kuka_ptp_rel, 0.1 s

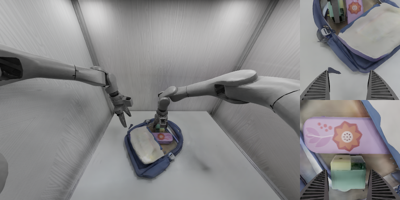R joints 42 -24 -119 -82 -18 25 54, 537 -63 54, 13 0 -99, 1 100 0, 99. L joints -69 51 135 -104 -40 26 -54, 506 199 180, 1 -19 -98, -99 12 -3, 98. Base. Camera 45 26 675, 83 0 -55, -1 -100 0

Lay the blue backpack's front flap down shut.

R: PTP_REL {A1 0.81, A2 -0.49, A3 0.32, A4 -1.18, A5 1.39, A6 0.29, A7 1.40}
R: GRIP(101.5)
L: GRIP(97.8)
